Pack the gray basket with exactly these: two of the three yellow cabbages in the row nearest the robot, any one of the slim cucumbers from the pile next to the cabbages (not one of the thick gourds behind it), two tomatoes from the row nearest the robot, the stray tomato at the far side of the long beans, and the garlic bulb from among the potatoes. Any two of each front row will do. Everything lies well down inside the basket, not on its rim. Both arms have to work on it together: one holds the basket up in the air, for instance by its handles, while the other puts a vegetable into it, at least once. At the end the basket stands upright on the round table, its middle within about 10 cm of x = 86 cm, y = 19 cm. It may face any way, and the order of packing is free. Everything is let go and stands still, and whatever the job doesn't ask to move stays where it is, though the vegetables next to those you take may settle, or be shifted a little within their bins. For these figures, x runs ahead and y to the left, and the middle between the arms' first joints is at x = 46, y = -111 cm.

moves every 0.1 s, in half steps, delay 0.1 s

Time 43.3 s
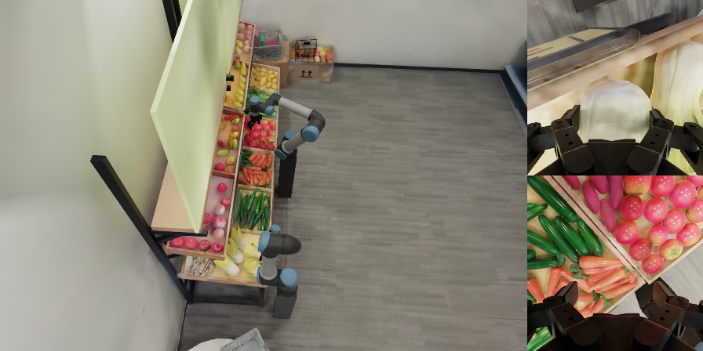C556 R500999726500600501571499571085 L512999479468588465470456415069

L504496502
L502498501
hold
L507476508
L512452512
L522408524
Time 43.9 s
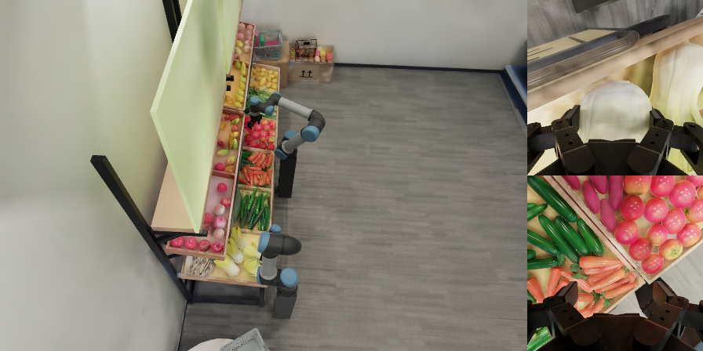C556 R500999726500600501571499571085 L512999479468588465471456415069

L529370532
L529340518504496497490
L525322499507490494490
L518360491507490494490
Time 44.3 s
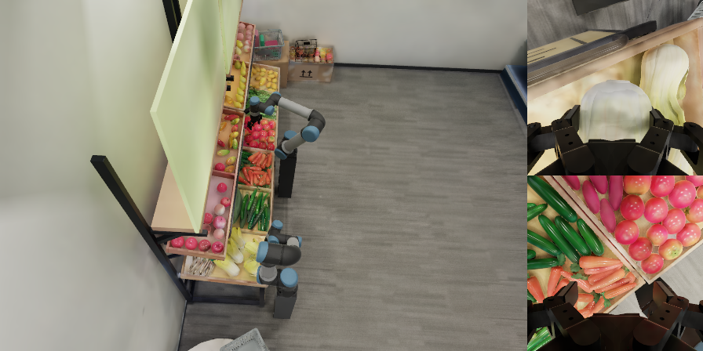C556 R500999726500600501571499571085 L515999481468588465471456415069

L502368453511480494490
L490378422515472492490
L480378391518464491490
L473376370521458488490
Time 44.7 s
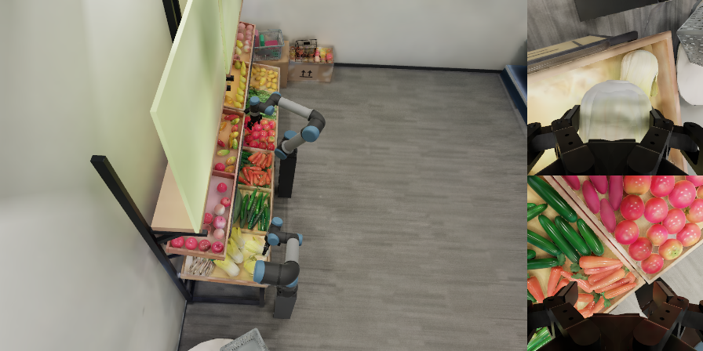C556 R500999726500600501571499571085 L516999477473590467476460412069

L479406395516468490490
L477406390518466491490
L475404384519464489490
L472394372520460490490
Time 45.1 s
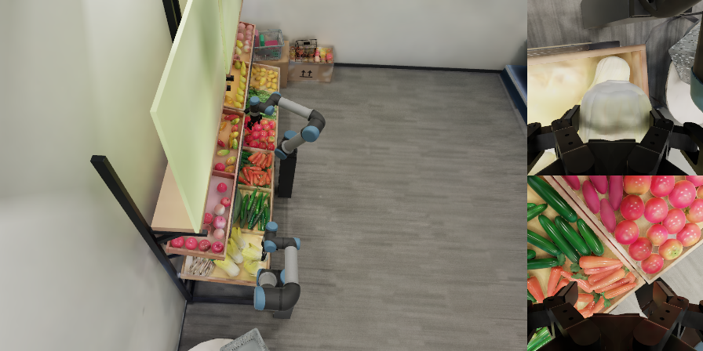C556 R500999726500600501571499571085 L513999463482594470488467406069

L469384359521456488490
L477408390518466491490
L477406385518464491490
L476402382519464489490
